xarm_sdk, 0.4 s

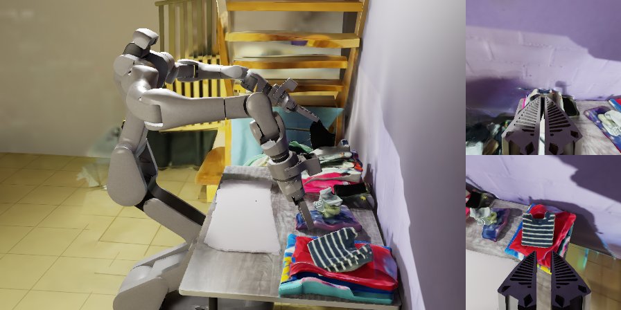R 443 -433 208, 36 19 -91, 31 -95 -8, 36. L 492 382 298, 87 -9 -48, -4 -99 10, 7. Base. Camera 377 -1748 892, -11 93 -34, 99 12 0
right.set_servo_cartesian([443.1, -433.0, 208.4, -174.9, -23.6, 16.0])
right.set_gripper_position(256)
left.set_servo_cartesian([492.1, 381.6, 298.0, 168.3, -60.6, 7.7])
left.set_gripper_position(51)
base.move(0.0, 0.0, 0.0)

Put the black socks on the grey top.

right.set_servo_cartesian([443.0, -433.0, 208.7, -174.9, -23.5, 16.0])
right.set_gripper_position(266)
left.set_servo_cartesian([492.5, 344.6, 262.2, 168.6, -59.5, 7.4])
left.set_gripper_position(0)
